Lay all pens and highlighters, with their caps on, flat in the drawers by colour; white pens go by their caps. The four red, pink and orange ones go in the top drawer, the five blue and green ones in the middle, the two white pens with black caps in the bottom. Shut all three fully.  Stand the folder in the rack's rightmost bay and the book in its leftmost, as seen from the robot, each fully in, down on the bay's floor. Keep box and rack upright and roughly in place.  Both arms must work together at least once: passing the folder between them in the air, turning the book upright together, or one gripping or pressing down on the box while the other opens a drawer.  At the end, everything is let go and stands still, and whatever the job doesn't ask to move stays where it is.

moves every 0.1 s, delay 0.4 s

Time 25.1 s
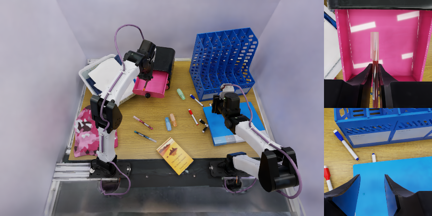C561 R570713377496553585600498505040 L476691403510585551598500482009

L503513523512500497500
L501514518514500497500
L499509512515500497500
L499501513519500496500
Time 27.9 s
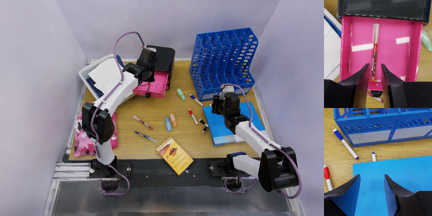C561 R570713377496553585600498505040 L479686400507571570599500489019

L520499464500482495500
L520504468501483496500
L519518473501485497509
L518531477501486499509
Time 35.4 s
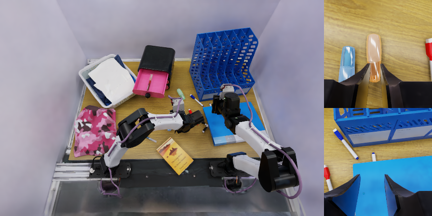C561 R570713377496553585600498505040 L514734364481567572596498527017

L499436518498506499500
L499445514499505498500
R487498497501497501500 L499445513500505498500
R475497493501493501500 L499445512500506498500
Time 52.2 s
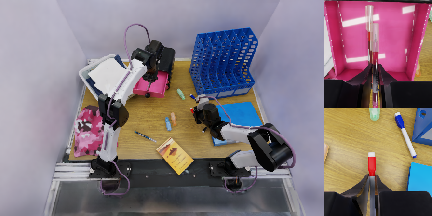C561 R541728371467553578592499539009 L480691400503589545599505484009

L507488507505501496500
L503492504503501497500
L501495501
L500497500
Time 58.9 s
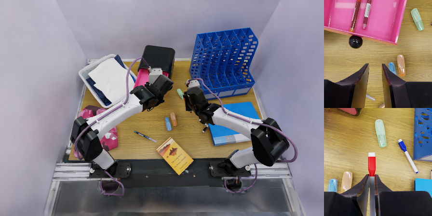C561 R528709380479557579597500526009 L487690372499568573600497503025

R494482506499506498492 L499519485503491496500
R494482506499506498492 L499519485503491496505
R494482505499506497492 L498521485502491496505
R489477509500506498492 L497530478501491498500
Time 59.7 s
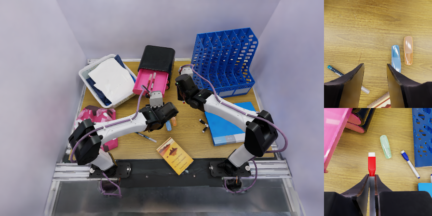C561 R519696387486559579598500518009 L488711356494569573599495513038

R488476509500507498492 L493532482498496505500
R488476510500508498492 L492528484498497506500
R483477515501510498492 L492519489499497506500
R481481517502511499492 L492513494500497505500
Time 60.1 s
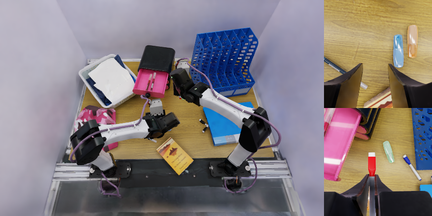C561 R514690390488559580599500515009 L489718349494569572599493515043

R477494519503512498492 L491506499501497504500
R477504519503512498492 L490504501501497504500
R482507516503510498492 L490504500501497504500
R485509513503509498492 L490503500501497504500
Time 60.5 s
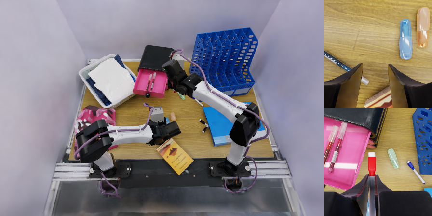C561 R507682395491558581600502510009 L489726344492570571599496515043

R489505510503507498492 L491503500500498505500
R489501510504506499492 L491504499499499505500
R490501507504505499492 L493503498499499504500
R494500505503505499492 L496501499
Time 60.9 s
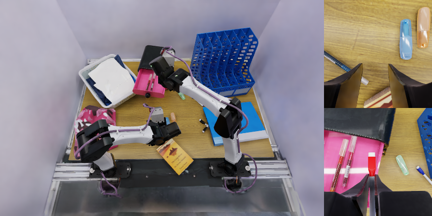C561 R498686402498558582600501502009 L489726345492570571598495517043

R495499504503504499492 L498499500
R495496504503504499492
R496497503503504499492
R495498503503504499492 L502499501
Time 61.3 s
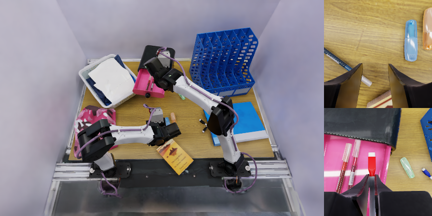C561 R494689405500556583600501499009 L487727344488569571598498518043

R496499502502504498492 L502499501
R496499503502503498492 L502499501
R498497501502503498492 L502499501
R501496499502503498492 L502499501
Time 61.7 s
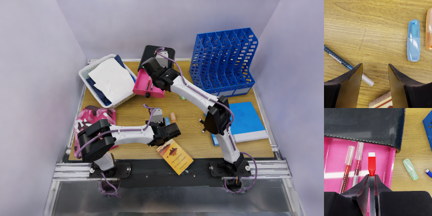C561 R492690406501556583600501498009 L486727344487569571598500518043

R502494498502503498492 L502499501
R502493499503503499492 L502499501
R502493499502503499492 L502499500
R502494499502503499492 L502499500
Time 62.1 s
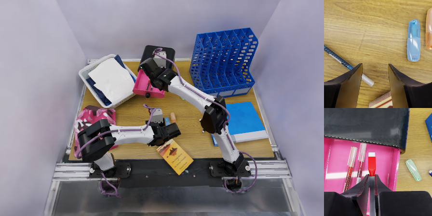C561 R490691407502556583600501497009 L486727344487569571598500518043

R501495499502502499492 L502499500
R501497499 L502499501
L502499501
L502499501
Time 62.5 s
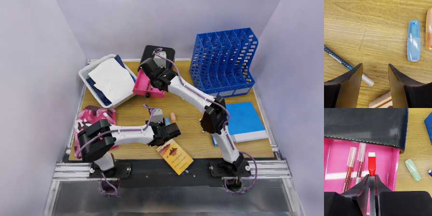C561 R490691407503555583600501496009 L486727344487569571598500518043

L502499500
L502499500
L502499501
R498509503502500502492 L502499501
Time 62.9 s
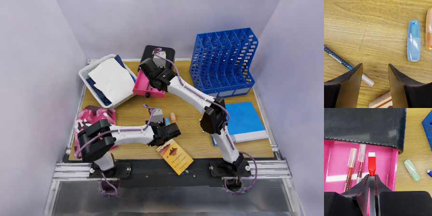C561 R490690407504554584600500495009 L486727344487569571598500518043

R495517505503500504492 L502499500
R496527505503500503492
R497524506503500503492
R497511510504499505492
R499505514504499504492
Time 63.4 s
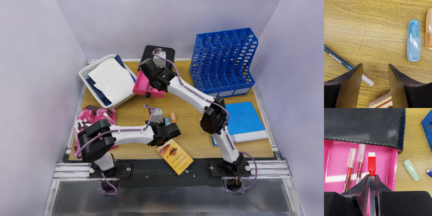C561 R491692407505554584600499495009 L486727344487569571598500518043

R501503516503500504492
R503506516502500502492
R505508514
R504508511
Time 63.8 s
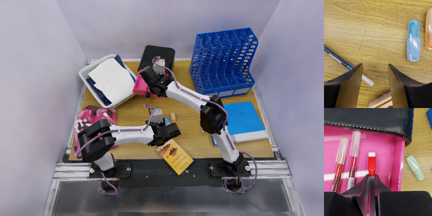C561 R491703407506555583600497495009 L486727344487569571598499518043

R502507507500498500514
R500506505500498500512
R500506505500498500510
R500505504
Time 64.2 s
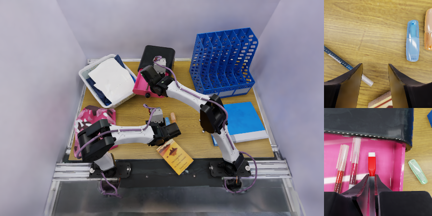C561 R491703410506553584600500493009 L487727344488569571598499518043

R501505504
R501504503
R500503502
hold
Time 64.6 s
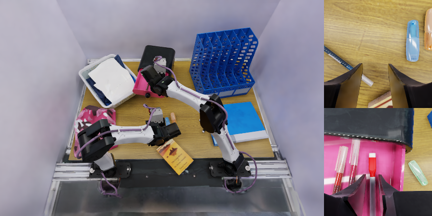C561 R491704410506553585600500493021 L487727344488569571598499518043

R504490494497500497500
R509478489494500495500
R510463487495501496500 L509500507500501500500
R511453487497502498500 L518500515
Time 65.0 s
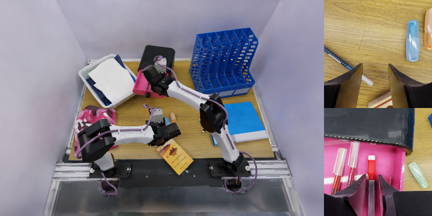C561 R491704411505553585600500495021 L487727344488569571598499518043

R512452487499503499500 L525500521500502501500
R525460491500506500500 L527501524
R536466496501509501500 L524501526499501502500
R547468500502511502500 L523501527498501502500
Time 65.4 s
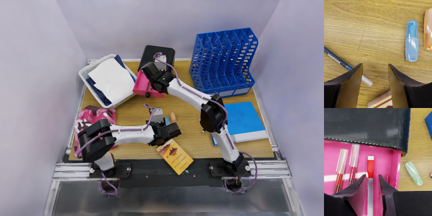C561 R492698411505555584600498495021 L488727345488569571598499518043

R556463502503513503500 L521501526498501502500
R558457502504514503500 L519501523498501503500
R556456501505513503500 L518502522498501503500
R542463497504510502500 L511502515497501503500
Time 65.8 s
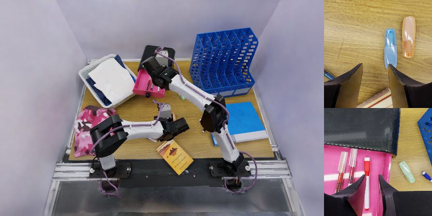C561 R497693410509557582600496492021 L499726353489569572598498517043

R542469495503510501500 L506503513497501503500
R544470496503511501500 L502503511497500504500
R551471496502512501500 L505503513497500504500
R544470496503511501500 L502504511497500504500
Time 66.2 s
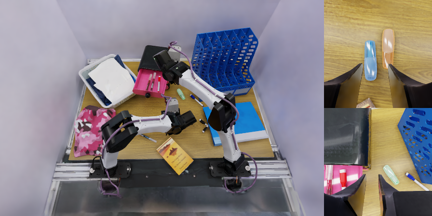C561 R511687414516556581598498483021 L508726359490568573598497517043

R542468495504510502500 L500505510497501504500
R535469494504509502500 L498504508497500504500
R532472493504508501500 L499503509497500503500
R529472493504508501500 L500503508497500503500
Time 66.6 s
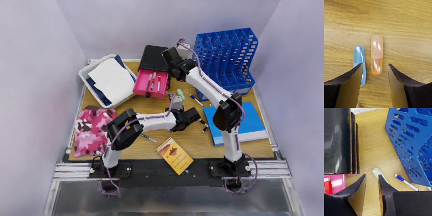C561 R522685415522557580597497476021 L512726363490568573598496518043

R526474493504507501500 L496503506497500503500
R524474492504507501500 L494504504497501503500
R521474491504506501500 L492504502497501504500
R520475491504506501500 L491504502497501504500
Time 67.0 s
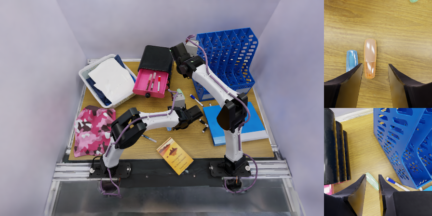C561 R531682417527556578595498469021 L516726365490568573598495518043

R520475491504506501500 L491504502497500503500
R520475491503506501500 L491504502497500503500
R520475491503506501500 L492504502497500503500
R518476491504505501500 L495503500498501502500
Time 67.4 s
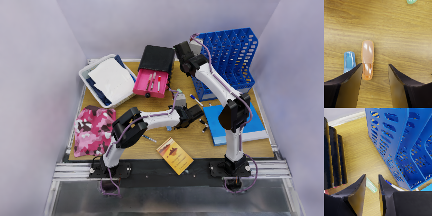C561 R534681418529556578594498467021 L516726366490568573598496518043

R514474491504505502500 L498502499
R511474491505504502500
R509474491505504502500
R509475491505504502500
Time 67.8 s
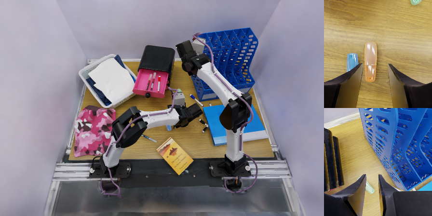C561 R538681418531556577594497465021 L514726367488569571598498518043

R509474491505504502500
R508476492505503501500
R506483495503502501500
R503493498
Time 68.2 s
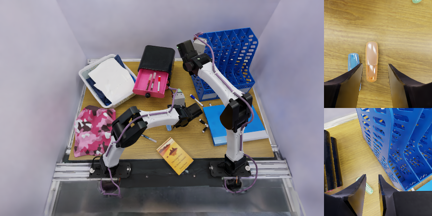C561 R539681418531557576593497464021 L514727367489570571599499517043

R500503500
R499506502
R498505503
R498504503
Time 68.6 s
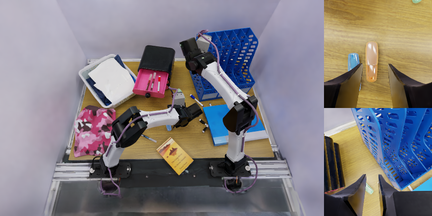C561 R541673415532553578592501462021 L514727367489570571599499517043

R498505503
R498506502
R498507502
R498507502
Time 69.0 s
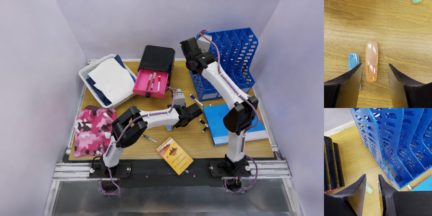C561 R541673415532553578592501461021 L514727367489570571599499517043

R498506502
R499504501
hold
hold
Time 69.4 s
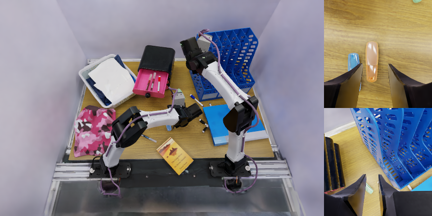C561 R541673415532553578592501461021 L514727366489570571599499517043

hold
L500505505501499499500
L501511510
L499518512501498499500
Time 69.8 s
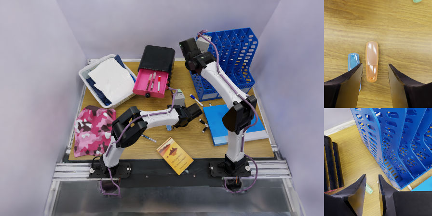C561 R541674416533554578592500461021 L514727366489570571599499517043

L497523514
L494527511
L495526508
L498521505
L500518505
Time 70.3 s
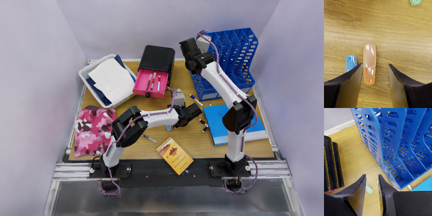C561 R541674416533554578592500461021 L514729369489569572598496519043

L499519504
L497521503
L495521502498500503500
L495519501498500503500
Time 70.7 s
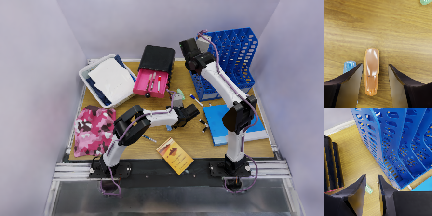C561 R541674416533554578592500461021 L513734370488569572598496519043

L496515501498500503474
L495515501498499503474
L495515500498499503481
L496515500497500503492
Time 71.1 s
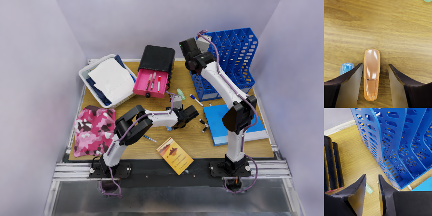C561 R541674416533554578592500461021 L513737370489569572598496519043

L496515500497500503492
L496515500497500503492
L496515500498499502490
L496514499497500502490
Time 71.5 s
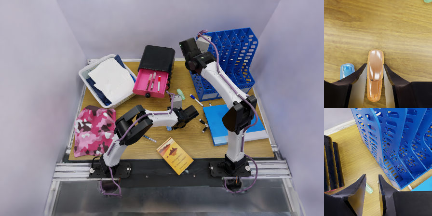C561 R541674416532554578592500461021 L513737370489568572598496519026

L494506497496500504490
L492497495495500506490
L495488495495499505490
L499478495496499503490
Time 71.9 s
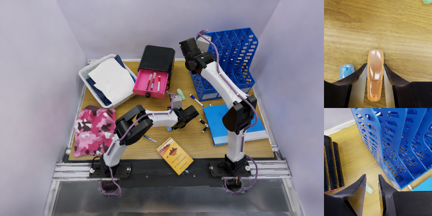C561 R541674416532554578592500461021 L513737371489568573598496519026

L503473495498500501490
L508468497500500497490
L509470498501500496490
L510471500502499495490
L511471502503499494490
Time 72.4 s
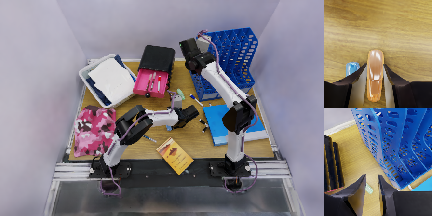C561 R541674416532554578592500461021 L511737369484570570598503519026

L511472502503499494490
L511473503503499494490
L511473503504500494490
L511475503504500494490
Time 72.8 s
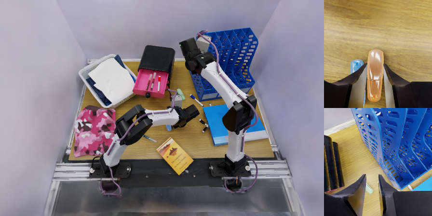C561 R541674416532554578592500461021 L510736368483571568598505519026

L508480501503500495490
L506488500502500497490
L503496499
L499503498
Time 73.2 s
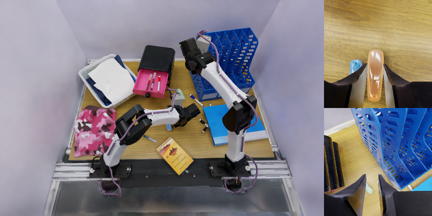C561 R541674416532554578592500461021 L511733369484571569598503520026

L498504499
L498504500
L498504500
L498504500
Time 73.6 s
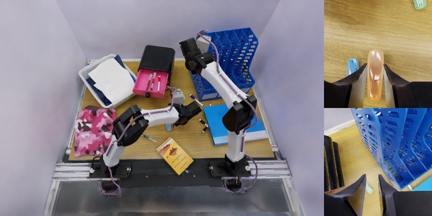C561 R541674416532554578592500461021 L513728369487569571598498520026

L498504500
L498504500
L498504500
L498504500
L488486498498503504490
L478468496496505507490
L471446496496506507490
L470427497497507505490
L471418500497507502490
L472418503497507501490
L474423502496508502490
L474427501496510503490
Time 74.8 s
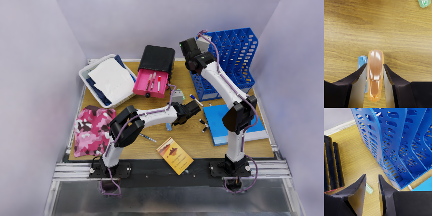C561 R541674416532554578592500461021 L509721367486570570599504517026

L474432509497513502490
L472435517498516500490
L469450526499517499490
L471464531500517498490
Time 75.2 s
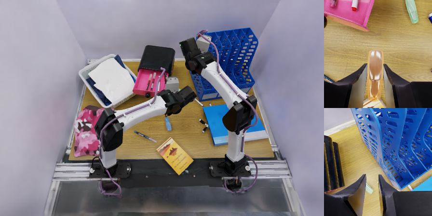C561 R541674416532554578592500461021 L503696369490569571599502512026

L475475533501517498490
L489483526502515497490
L492488528503515496490
L490491531504514496490
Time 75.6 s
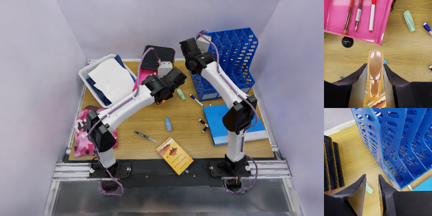C561 R541674416532554578592500461021 L494679375496570571600502504026

L485492537505513495490
L485494533505511496490
L489500533505511496490
L493506534505512496490
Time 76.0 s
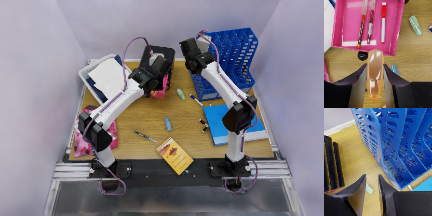C561 R541674416532554578592500461021 L486676383502571570600502494026

L491511540504511496490
L492510535504509497490
L496516533503507498490
L501521528501507499490
